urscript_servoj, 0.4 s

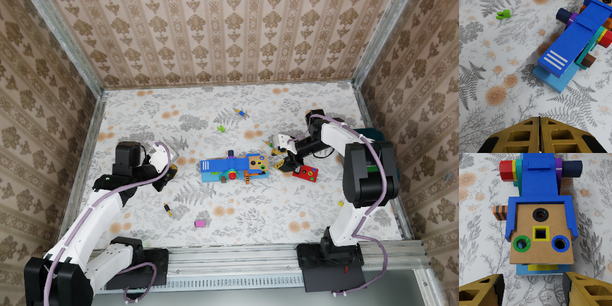R joints 1 103 64 -49 -51 -87, 306 -159 97, -2 77 -63, 100 3 -1, 45. L joints -13 58 37 -26 27 28, 261 179 150, 50 -56 -67, -75 -67 0, 0. Camera -138 -9 939, 49 1 -87, -3 -100 -2
servoj([0.0162, 1.8051, 1.1200, -0.8540, -0.8910, -1.5261]) # right
rq_move(131) # right
servoj([-0.2276, 1.0154, 0.6377, -0.4611, 0.4791, 0.4890]) # left
rq_move(255) # left

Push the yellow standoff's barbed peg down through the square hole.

servoj([-0.1309, 1.7347, 1.0934, -1.0423, -0.8557, -1.6259]) # right
rq_move(134) # right
